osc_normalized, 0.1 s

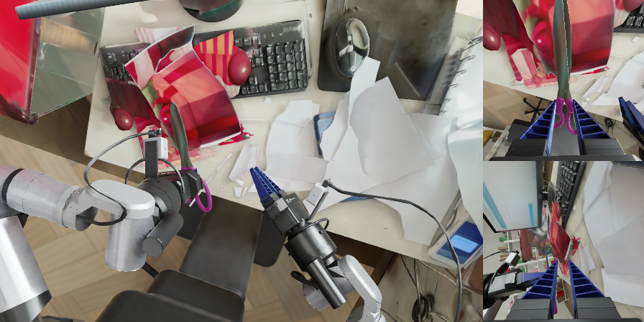R 301 -25 78, 50 77 -39, -17 -36 -92, 23. L 251 117 95, 1 -7 -100, 48 -87 6, 35. Camera 673 0 950, -38 1 -92, 31 -94 -14

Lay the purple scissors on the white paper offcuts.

[-0.039, -0.080, 0.031, 0.020, -0.008, -0.020, 0.42, 0.021, -0.052, -0.001, -0.002, -0.013, -0.079, 1.00]
